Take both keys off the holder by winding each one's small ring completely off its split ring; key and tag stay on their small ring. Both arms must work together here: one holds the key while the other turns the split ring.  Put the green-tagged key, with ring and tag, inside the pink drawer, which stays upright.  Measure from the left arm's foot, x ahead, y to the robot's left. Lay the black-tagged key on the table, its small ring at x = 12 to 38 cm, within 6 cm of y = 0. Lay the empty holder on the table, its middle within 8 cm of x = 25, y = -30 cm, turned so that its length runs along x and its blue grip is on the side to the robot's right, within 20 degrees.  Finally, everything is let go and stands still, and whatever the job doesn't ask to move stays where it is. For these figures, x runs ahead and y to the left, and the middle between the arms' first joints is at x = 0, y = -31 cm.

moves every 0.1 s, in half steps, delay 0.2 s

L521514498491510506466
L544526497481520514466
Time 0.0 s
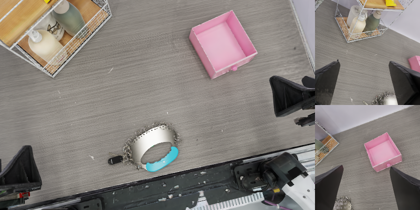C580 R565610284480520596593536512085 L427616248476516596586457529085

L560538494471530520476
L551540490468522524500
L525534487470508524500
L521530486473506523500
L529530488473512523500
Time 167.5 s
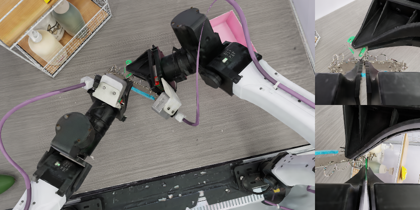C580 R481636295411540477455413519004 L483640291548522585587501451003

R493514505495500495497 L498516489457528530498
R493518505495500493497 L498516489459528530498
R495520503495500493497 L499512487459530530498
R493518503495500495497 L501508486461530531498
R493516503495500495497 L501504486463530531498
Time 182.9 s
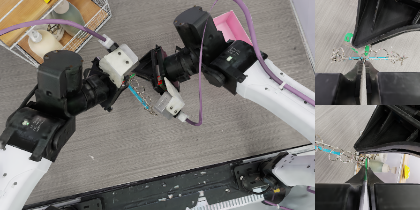C580 R483636294412542477453414522004 L482639290559561552566500425003

R480494506 L509496496
R489498506 L507496495
R495502505 L507496495
R497502504 L507496497
R497502504 L507496497
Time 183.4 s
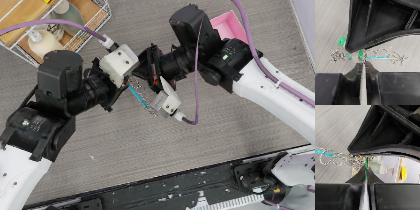C580 R481634294412541476454414521004 L482639290560561552566500425003

L505496497
L504496499
L502496498
hold
hold
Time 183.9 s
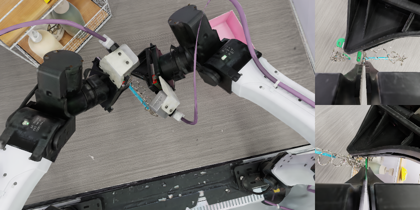C580 R480635294412541476454414521004 L482639290560561552565499424003

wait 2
R503498505509506498497 L502498500497508504498
R503498505516512499497 L502498500497514505498
R505496507523516499497 L502496500494520509498
R509496508527520499497 L506496501494524511498
R515496505528524496497 L511498498494530511498
R515498505529524496497 L511498496494532511498
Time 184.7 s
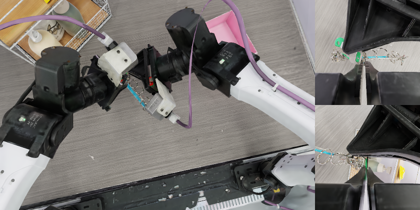C580 R479635295412543481454413517004 L481639290560563550565499424003

R515498505532524494497 L511500496494534511498
R515500505532524494497 L511500496493534513498
R515500505532524494497 L513500495493536513498
R515500505534524493497 L511500494493536513498
R513500505534524493497 L514500493494536511498
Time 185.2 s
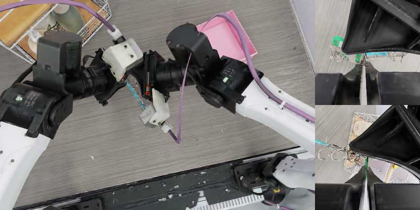C580 R480634296412547499453412509004 L481639291561569539555499416003

R513500505534524493497 L514498493494536511498
R513500505528516496497 L514498491497530505498
R512500502519510496497 L514496493498524502498
R512500501513504499497 L514498493500518498498
R514498501510504500497 L516496493498514498498
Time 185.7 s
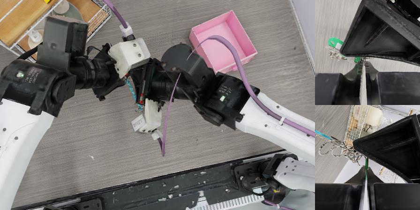C580 R480634297416550520449414501004 L480639291559576526542499409003

R514498501510502500497 L516496493499512496498
R514498501508502500497 L516496493497510495498
R512500501506502499497 L514498493497510495498
R508500502 L511500494498506498498
R504502503 L508502493
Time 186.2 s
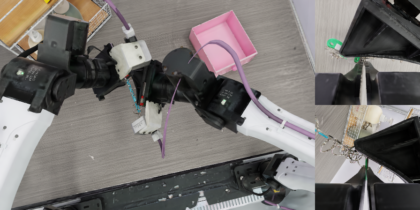C580 R481634297416549522449414498004 L481638291561576524538500407003

L505502495
L503502495
L503502495
L503502495
L503502495
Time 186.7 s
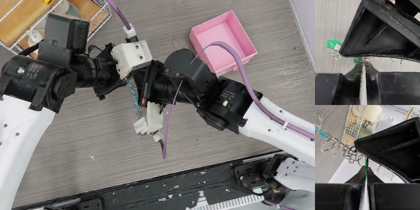C580 R482634297416549523449414497004 L482638291562575523536499407003

L503502495
L503502495
L503502496
L503502496
L503502496
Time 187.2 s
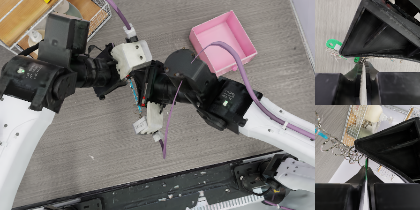C580 R482634297416549523449414497004 L482638291562575523536499407002

L503502496
L501502496
L501502496
hold
hold
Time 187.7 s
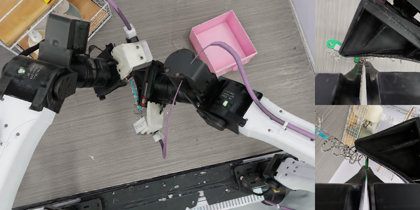C580 R482634297416550523448414497004 L482638291561575523536499407002

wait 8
R498500500
R496504497
R494506499
R492510500
R490510500
R487508501
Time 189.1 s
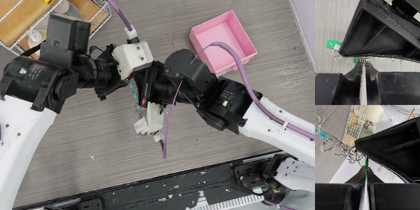C580 R482634296417550523448415498004 L482639290561576523536499407002

R490508500
R490506500 L502496498
R490504498 L502494498
R492504498 L503494496
R492504498 L505494497
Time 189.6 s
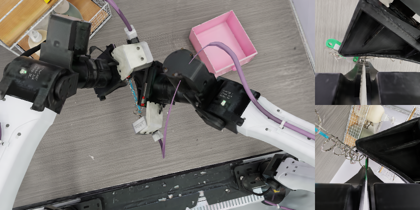C580 R482635297417550523448415498004 L482639291561576523536500407002

R492504498 L503494496
R492504498 L503494496
R492504498 L502494498
R498504500 L505494497
R504504503 L502494498
R505504503 L503494496
R505508503 L505494497
R507512506 L504494499
R505512505 L504494499
R501512504 L504494499
R500510502 L504494499
R500510502 L504494499
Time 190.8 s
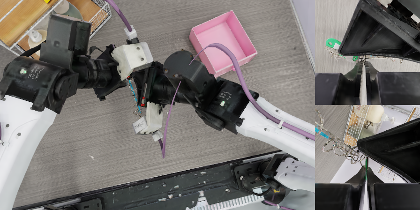C580 R482636297416549523449414497004 L481639290560576523536499407002

R502510502 L504494499
R502510502 L504494499
R502510502 L504494499
R500510502 L504494499
R500510502 L504494499
R500510502 L504494499
R504514503 L504494499
R505518503 L504494499
R505520503 L504494499
R505522503 L504494499
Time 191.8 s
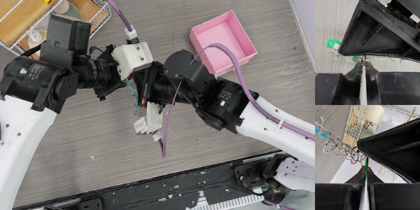C580 R481636297416549523449414497004 L481639290560576523536499407002

R506522501 L504494499
R506522501 L504494499
R506522501 L504494499
R506520501 L504494499
R506520501 L504494499
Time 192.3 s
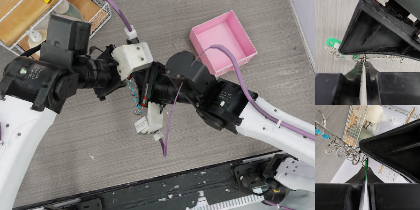C580 R482637297415547523451413497004 L481639290560576523536499407002

R506520501 L504494499
R506520501 L504494499
R506520501 L504494499
R506520501 L504494499
R506520501 L504494499
R507510497498502498497 L504494499500500498499
R505498495496504501497 L504494499500496498499
R508494493492510507497 L504494499500492498499
R511488494491516514497 L504494499500486498499
R514484493490518518497 L504492501500484498499
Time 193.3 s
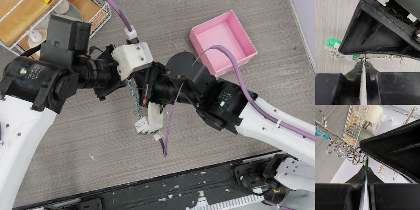C580 R482637297415547523451413497004 L481639290560576523537499407002

R512478492489520522497 L504492503502482498499
R509474494489522522497 L501492506502480500499
R508474493489524524497 L500494508504478501499
R508472491489524524497 L498496510504476501499
R506470491488524526497 L499498512504476501499
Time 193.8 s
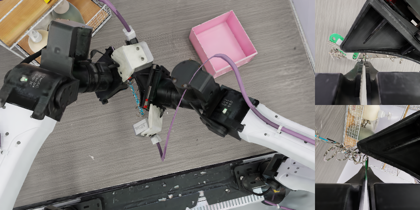C580 R483637296413540527460409506004 L482639289560576526543497410002

R506468491489520524497 L499496516504478501499
R506468493491518523497 L498498520505480503499
R506468491492516521497 L498500520505482503499
R504468489492514519497 L496500518505482503499
R502468488495510515497 L496500518505486503499
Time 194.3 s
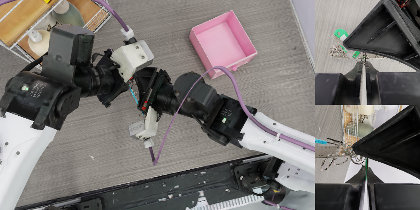C580 R483636295412534534469406515004 L482638288557576531551496414002

R502468490497506514497 L494500519505488503499
R502470492500504510497 L496502520505490503499
R502472490500502508497 L496504520505492503499
R502474490500502508497 L494504519505494503499
R501476488501500506497 L493504515505494503499
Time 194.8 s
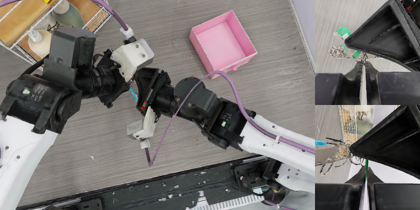C580 R484636295413531538475405520004 L483638288556576533555497416002

R500484490 L491502514504496503499
R501494496 L490504510
R499496496 L488506508
R499496496 L490506508
R499498496 L490506508
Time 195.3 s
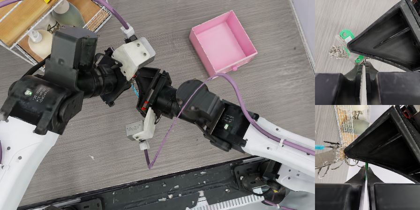C580 R484633294413529540478405520004 L484638289556575535556498417002

R499498496 L490506508
R499498496 L490506508
R499498496 L491506506
R499498496 L491506506
R499498496 L491506506
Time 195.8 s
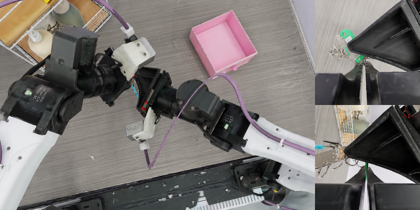C580 R484633294413529540478405520004 L484638289556575536556498417002

R499498496 L492506507
R496498497 L495504505
L500504502
hold
hold
hold
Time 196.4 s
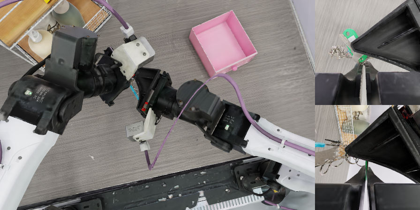C580 R484633294413529540477405520004 L483638290554576536557499418002

R498498500
R498496500
R496496499
R496496499
R498496500
R498494500
R498496500
R503494496
R508494493
R508494493
R508492491
R508490491
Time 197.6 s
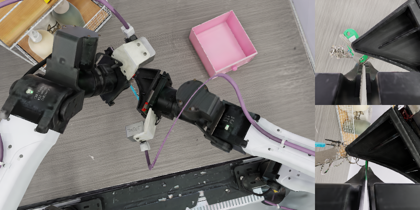C580 R485633294413530539477405520004 L483639290554576536556499417002

R506488491
R506488491
R504488491
R504488493
R504488493
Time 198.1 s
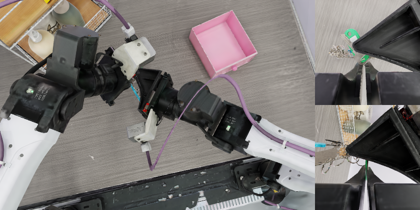C580 R485633293413530539477405520004 L483639290555576535556498417002

R504490493
R504490493
R504490493
R501490494
R501490496 L496500501
R498490498 L496500501
R498492498 L495500503
R498492500 L495500503
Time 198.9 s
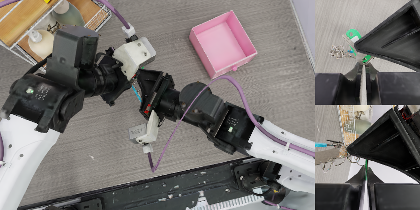C580 R486633292413530539476405521004 L484638289556575535555497417002

R498492500 L493500503
R498492500 L493500503
R498492500 L493502503
R498492500 L493502503
R502496502 L493502503
R505498505 L493502503
R508500502 L493502503
R507502497 L493502503
R506500499 L491502504503496505499
R504500501 L489502506503496505499
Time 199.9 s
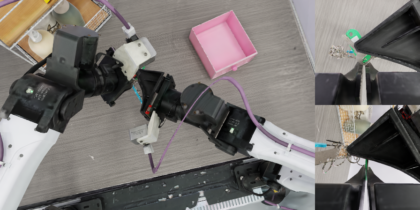C580 R486633292413530539477405520004 L484638289557575534554496416002

R500498502 L489504506503494507499
R500496502 L488504508503494507499
R497494504 L488504508503494507499
R497494505 L489504506503494507499
R494494507 L489504506503494507499
R494494511 L488504508503494507499
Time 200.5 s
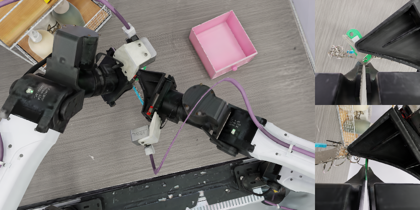C580 R487633292413529539477405520004 L485638289558574533554496416002

R494494511 L489504506503494507499
R492492511 L489504506503494507499
R492494511 L489504506503494507499
R494494511 L489504506503494507499
R494494511 L489504506503494507499
R494492511 L489504506503494507499
R492494509 L489504506503494507499
R492494509 L489504506503494507499
R494492509 L489504506503494507499
R494492507 L491502506503496505499
R497492505 L493502503
R497492504 L494502501
R500494502 L494504501
R500494502 L494504499
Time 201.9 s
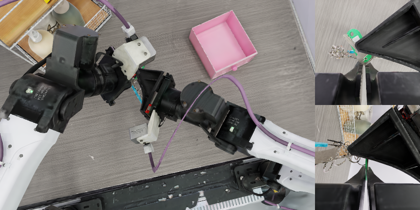C580 R486633292413530539476405521004 L484638289556575535555498417002

R500494502 L494504499
R500494502 L496504499
R500494502 L494504499
R500494502 L494504499
R500494502 L494504499
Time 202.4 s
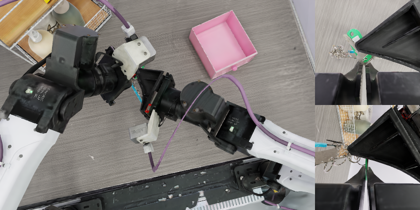C580 R486632293413530539477405521004 L484638290556575536555498417002

R500494502 L494504499
R500496500 L494504499
R500496500 L494506499
R496500499 L494506499
R494506499 L495506497
R494506499 L495506497
R494506499 L495506497
R496504497 L497504495
R498504498 L499504496
R498506498 L499504496
R498504498 L499504496
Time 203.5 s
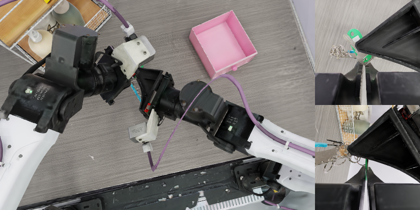C580 R485633293413529539477405520004 L483638290555575536556499417002

R498504498 L499504496
R498504498 L499504496
R498504498 L499504496498500500516
R498504498 L499504496498500500516
R500504498 L499504494498500500513
R510528502496502491497 L503502495
R512540502493504486497 L503502495
R514542501491504486497 L503502495
R514540503491504486497 L503502495
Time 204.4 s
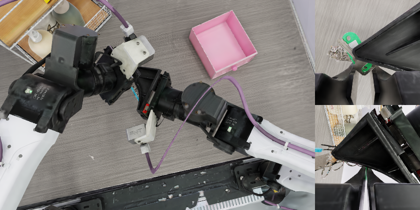C580 R483628293410522538483403516004 L483638290554576537557500418017

R512540502493504486497 L503502495
R512538502492504488497 L503500496
R512534502492504488497 L503496496
R512530502494504491497 L504494499
R509524504495504493497 L504494499
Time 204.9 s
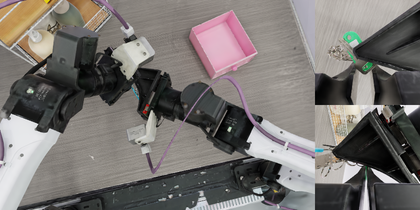C580 R484629292411524538481403517004 L482639290554576536557499418017

R507516504 L502494498
R505510503 L502494498
R505508503 L502494498
R504506503 L502496498
R504504503 L500496500
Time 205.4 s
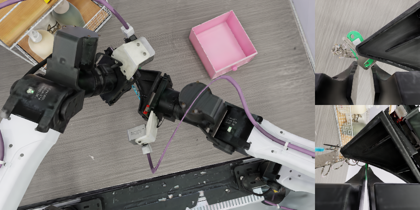C580 R484632292412528538478404519004 L483639290554576536557499418017

R504502503 L500496500
R502498502 L500496500
L500496500
R499494504 L500496500
R500494502 L500496500
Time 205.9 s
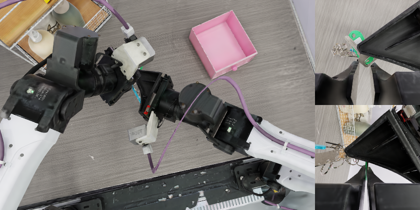C580 R485633292412529538477405520004 L483639290554576536556499417017

R500494502 L500496500
R500494502 L498496500
R500494502
R500494502
R500494502
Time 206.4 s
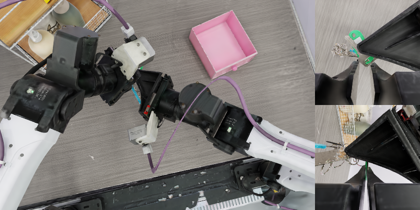C580 R485633292412529538477405520004 L483639290554576536556499417017

R498494502
R498494502
R498496500
R498496500
hold
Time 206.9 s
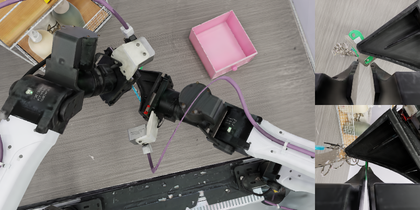C580 R485633292412529538477405520004 L483639290554576536556499417017

R500498500 L500498498503500495500
R500496500 L500494498509500488500
R500494500 L501494496512500482500
R498494500 L500498498515500479500
R500492500 L503500505519500469500
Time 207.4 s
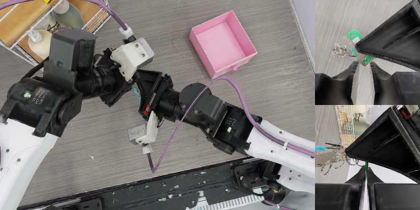C580 R485633292412528538478404520004 L483638289556574537556499417017

R500492500 L507502508524500462500
R500492500 L508500510528500455500
R500492500 L511492515533500452500
R500492500 L514486519537502449500
R500492500 L514482519539502449500
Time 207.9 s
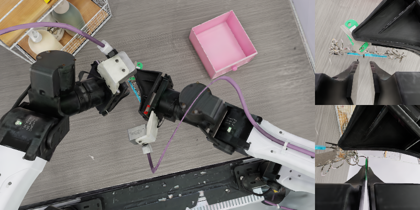C580 R485633292412528538478404520004 L481639287568558546557498418017

R500492500 L512482519540502447500
R500494500 L511478517540502447500
R500492500 L509476516542502447500
R500492500 L505474513544502448500
R500492500 L503476513544500448500
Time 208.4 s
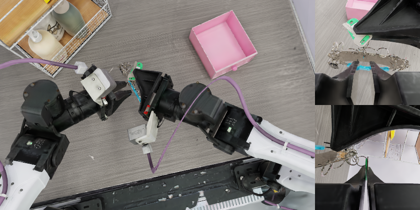C580 R485633292412529538478405520004 L482642287580527554557496418017

R500494500 L501484513541500449500
L500482508533500462500
L499470506526498473500
L496466501520498484500
L496476501512496490500
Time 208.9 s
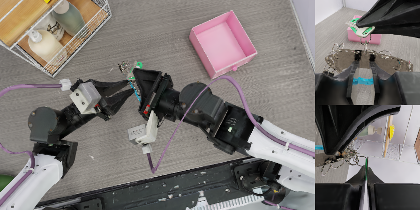C580 R485632292412528538478404520004 L483643289583496555555496417017

L493500503501496494500
L493512505496496497500
L493518505494496499500
L495520505492496498500
L495522505492496498500
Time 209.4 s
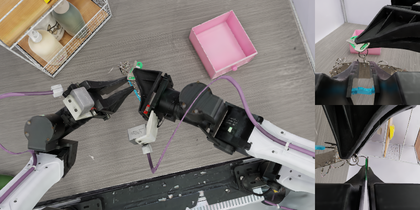C580 R485632292412528538478405520004 L483637288583486553554501416017

L497516505494496499500
L497506505
L497498505
L497496504
hold
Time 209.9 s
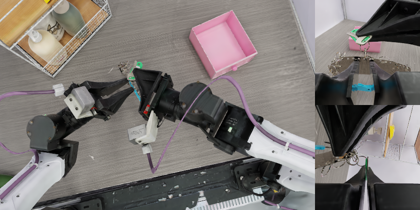C580 R485632292412528538478405520004 L483640288583488555555498417017

hold
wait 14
L505494497502500498494
L508492493503500496494
L509492496503500496495
L509492498
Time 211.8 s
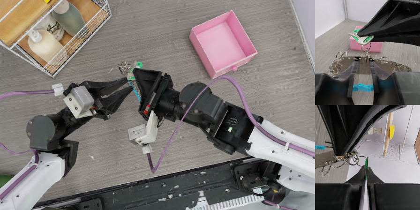C580 R485632292412528538478405520004 L482640289582488556556498417014

L510492500505500495500
L514492501505500495500
L514494501505502495500
L514500501
L512504501
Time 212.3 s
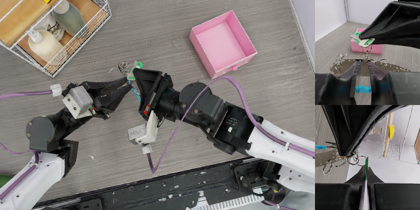C580 R485632292412528538478404520004 L482638289581486556557499418011

L510506500
L510506500
L510506500
L510506500
L508502500
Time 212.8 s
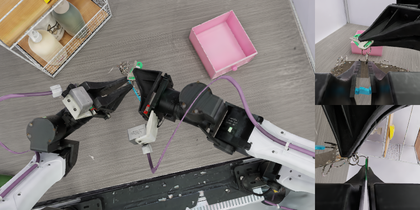C580 R485632292412528538478404520004 L483638289581484556556499417011

hold
hold
hold
hold
hold
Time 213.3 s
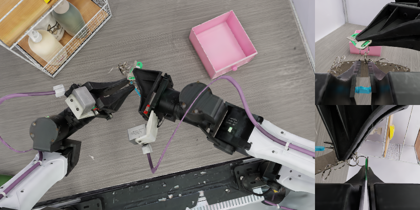C580 R485632292412528538478404520004 L484639289582484555556498417011

hold
hold
hold
hold
hold
